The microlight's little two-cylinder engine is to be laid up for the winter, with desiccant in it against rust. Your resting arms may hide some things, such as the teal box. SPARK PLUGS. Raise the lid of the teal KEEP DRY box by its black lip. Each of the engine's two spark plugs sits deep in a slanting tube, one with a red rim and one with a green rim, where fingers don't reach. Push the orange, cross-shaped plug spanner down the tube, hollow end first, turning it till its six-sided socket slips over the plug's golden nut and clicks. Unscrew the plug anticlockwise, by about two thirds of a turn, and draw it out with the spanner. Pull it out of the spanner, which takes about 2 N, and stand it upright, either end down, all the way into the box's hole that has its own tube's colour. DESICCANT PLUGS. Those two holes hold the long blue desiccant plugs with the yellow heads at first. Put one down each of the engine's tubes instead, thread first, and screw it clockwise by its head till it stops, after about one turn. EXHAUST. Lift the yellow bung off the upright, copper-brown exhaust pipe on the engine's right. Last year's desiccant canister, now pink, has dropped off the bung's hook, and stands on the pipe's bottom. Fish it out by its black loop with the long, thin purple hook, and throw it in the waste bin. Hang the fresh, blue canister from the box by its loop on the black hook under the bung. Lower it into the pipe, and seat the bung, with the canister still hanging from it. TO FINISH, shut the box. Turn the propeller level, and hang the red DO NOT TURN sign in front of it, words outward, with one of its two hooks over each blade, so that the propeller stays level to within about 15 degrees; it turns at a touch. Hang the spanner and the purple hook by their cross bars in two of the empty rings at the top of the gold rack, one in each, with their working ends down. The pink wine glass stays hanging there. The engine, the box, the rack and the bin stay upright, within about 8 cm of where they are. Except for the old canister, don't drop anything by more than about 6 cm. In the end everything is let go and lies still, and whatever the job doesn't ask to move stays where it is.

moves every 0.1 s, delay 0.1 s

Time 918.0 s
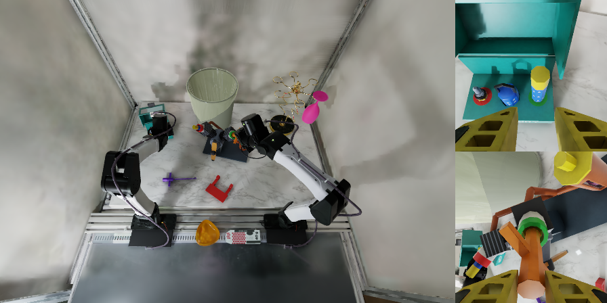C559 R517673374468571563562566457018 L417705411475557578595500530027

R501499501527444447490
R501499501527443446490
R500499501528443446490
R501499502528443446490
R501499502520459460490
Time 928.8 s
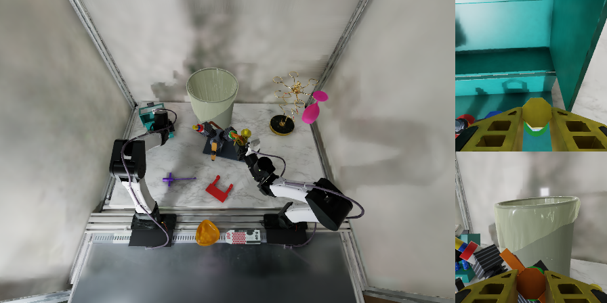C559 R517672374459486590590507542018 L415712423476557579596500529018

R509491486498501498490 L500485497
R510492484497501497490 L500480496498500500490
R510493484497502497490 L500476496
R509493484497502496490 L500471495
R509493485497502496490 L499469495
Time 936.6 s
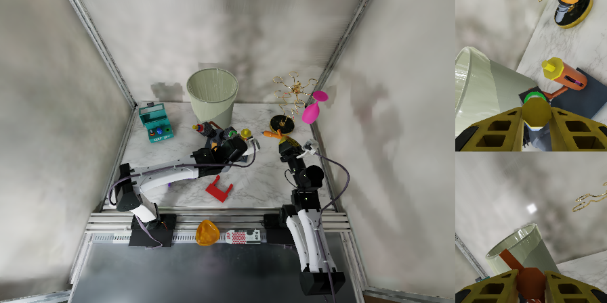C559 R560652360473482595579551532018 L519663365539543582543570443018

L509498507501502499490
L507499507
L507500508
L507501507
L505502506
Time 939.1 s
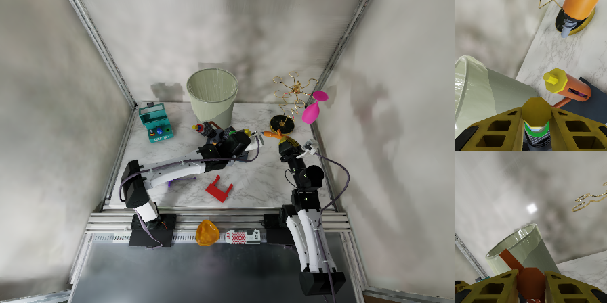C559 R560652360473482595579551532018 L522664370540542581543570443018

L498506504500499501490
L498508505
L498508506500499502490
L499505505
L498504505
L497504505500499501490
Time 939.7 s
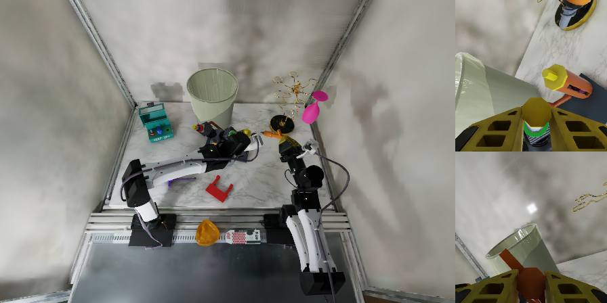C559 R560652360473482595579551532018 L522667371539543582542571443018

L497503504
L497503504499498501490
L497505505
L497505504
L497503503
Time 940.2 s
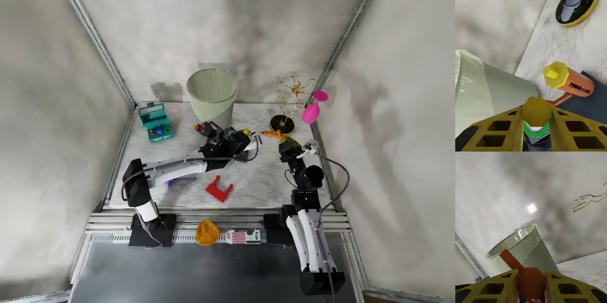C559 R560652360473482595579551532018 L521669373537544582541571443018

L497502501
L498501501
hold
L499498501
hold
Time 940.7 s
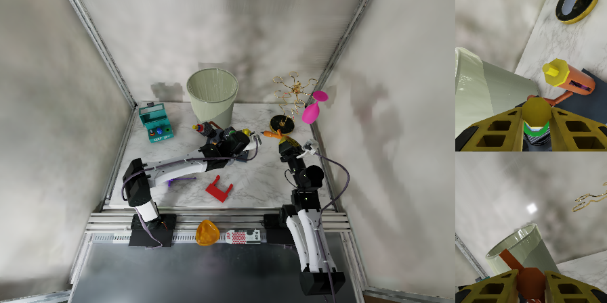C559 R560652360473482595579551532018 L520670373536544582541571443018

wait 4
L498500502
L497502504
L497502504
L498503504501501498490
L498504504501502498490
L499502503
L498498502503503496490
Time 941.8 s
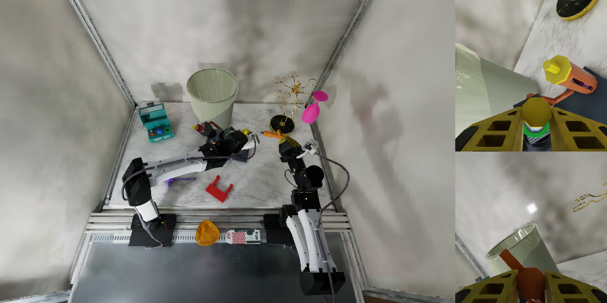C559 R560652360473482595579551532018 L519673375536545582542570443018

L497495501504505494490
L495497500505507494490
L494491499506508492490
L496489497506509492490
L496490497506509492490
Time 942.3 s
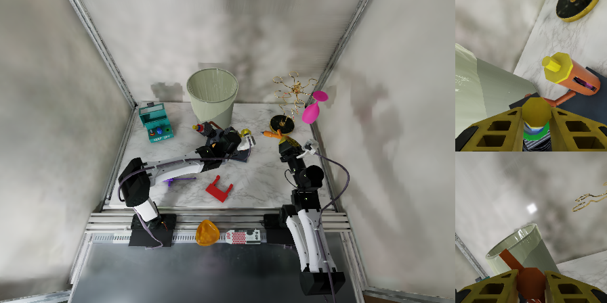C559 R560652360473482595579551532018 L517676377541541581542571443018

L496492500505507494490
L496494502504505495490
L497494503503503497490
L497495501503503497490
L496496501503503498490
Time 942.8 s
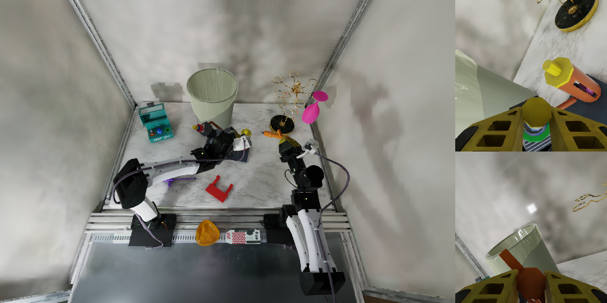C559 R560652360473482595579551532018 L515677378548536580542570443018

L497495500503502498490
L496495500503502498490
L496495501503502497490
L496495501502502497490
L497495501502502498490
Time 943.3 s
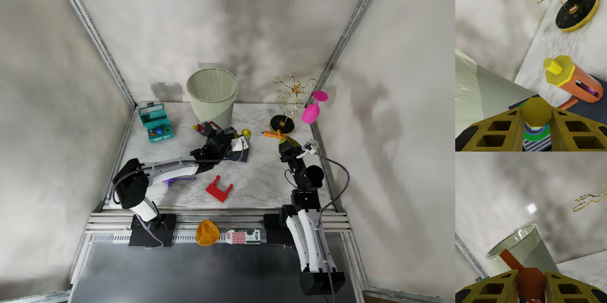C559 R560652360473482595579551532018 L515678379550534580542571443018

L497495501
L497495501
L498495500
L498495499
L498495499
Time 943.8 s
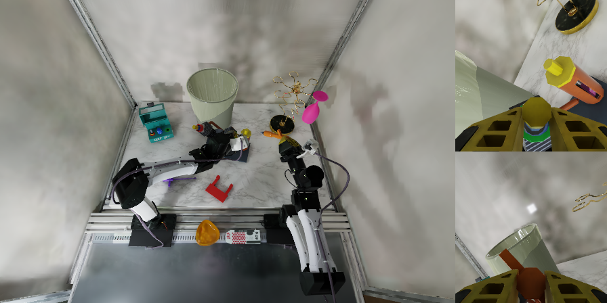C559 R560652360473482595579551532018 L514678379551534579542571443018

L498494499
L498494499
L498495499
L498495499
L499495499
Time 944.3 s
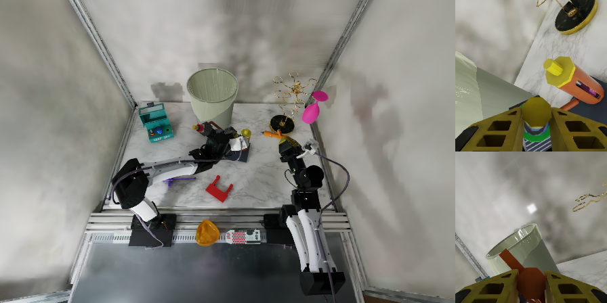C559 R560652360473482595579551532018 L514678379552534579542571443018

L499495499
L499495499
L499496499
L500498500
L500498501
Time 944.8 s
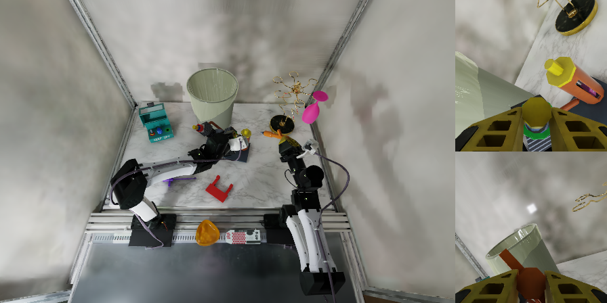C559 R560652360473482595579551532018 L514678379552533579542571443018

L500498500
L500498500
L500498501
L500498501
L500498501
L500498500
L500498500
L500498501
L500498501
L500498501500499499514
L500498501500499499513
L500498501500499499511
L503500500
L504502499
L504502500
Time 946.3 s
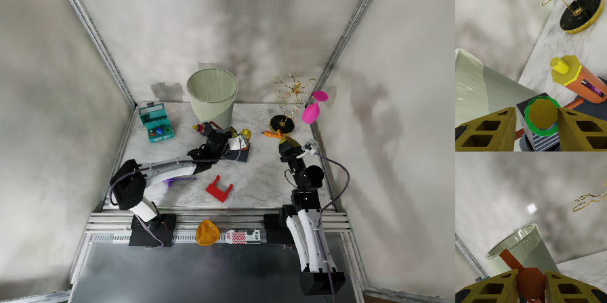C559 R560652360473482595579551532018 L513677380550532580543571445030

L497500489498501500500
L490498479
L487497468492502495500
L486502458487503491500
L487503460480505482500
L491507462475507476500
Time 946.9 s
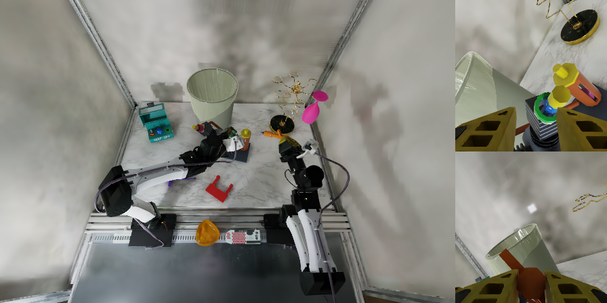C559 R560652360473482595579551532018 L509667371555527579552563442030

R495497500500499508490 L492510470470508471500
R491494500500499516490 L493509476468508468500
R488490499501498523490 L491508481467508467500
R491488500501500527490 L491506483466508465500
R491491502500500527490 L492502483467508464500
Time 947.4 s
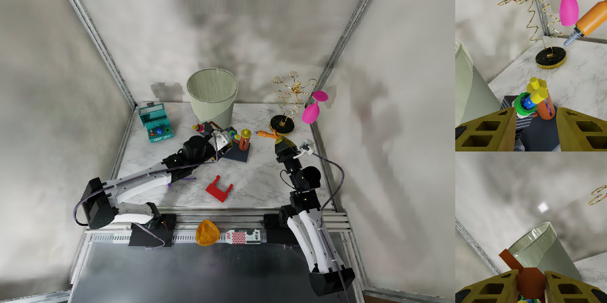C559 R553649359469476592568563539018 L503661363570522568566517427030

R489493503498498526490 L493498484469508462500
R487496504497497525490 L492494484470508461500
R485496503496496524490 L491492485471508460500
R483497502496494524490 L490490486471508459500
R482497502496494524490 L489489487471508459500
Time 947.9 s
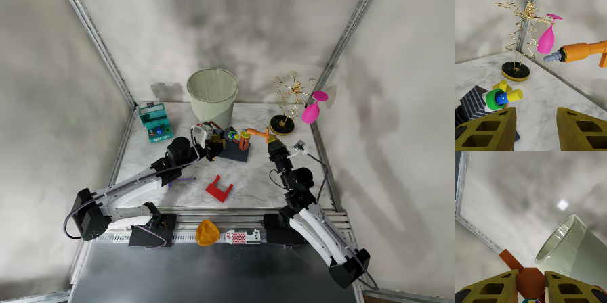C559 R545647358467471590545579542018 L498656360579508561560467427030

R482498502495494524490 L488490488471508459500
R480499502494493523490 L486490488471507459500
R481498501494493523490 L485491489471507458500
R482497501494492523490 L484492490471507458500
R477502501493492517490 L486497490474507463500
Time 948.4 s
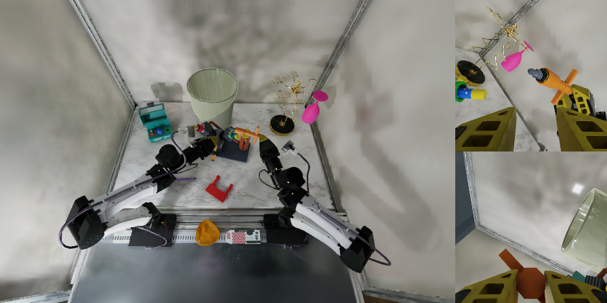C559 R533647358463469588516591539018 L492650356580484559524419447030

R473507502493492511490 L488503490477506468500
R481505502495495507490 L501507497482505479500
R492500502497498505490 L513510506486504488500
R501495501499500504490 L515512506490503495500
R503492500501501504490 L512512505493502499500
